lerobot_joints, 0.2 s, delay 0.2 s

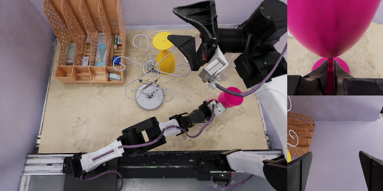R joints 16 88 91 -4 -71 -91, 360 -49 469, 6 100 -1, 0 1 100, 89. L joints -69 153 97 54 -7 1, 263 -325 35, 47 -88 -5, -88 -47 -1, 9. Camera 74 32 801, 31 1 -95, -2 -100 -1
{"right_j1.pos": 15.5, "right_j2.pos": 87.5, "right_j3.pos": 91.3, "right_j4.pos": -4.1, "right_j5.pos": -71.1, "right_j6.pos": -90.6, "right_grip.pos": 100, "left_j1.pos": -68.9, "left_j2.pos": 153.4, "left_j3.pos": 97.0, "left_j4.pos": 53.9, "left_j5.pos": -7.2, "left_j6.pos": 0.7, "left_grip.pos": 10}

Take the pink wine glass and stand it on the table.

{"right_j1.pos": 14.4, "right_j2.pos": 87.1, "right_j3.pos": 90.8, "right_j4.pos": -4.1, "right_j5.pos": -70.9, "right_j6.pos": -90.2, "right_grip.pos": 100, "left_j1.pos": -68.0, "left_j2.pos": 156.2, "left_j3.pos": 98.7, "left_j4.pos": 58.2, "left_j5.pos": -7.3, "left_j6.pos": 0.7, "left_grip.pos": 0}
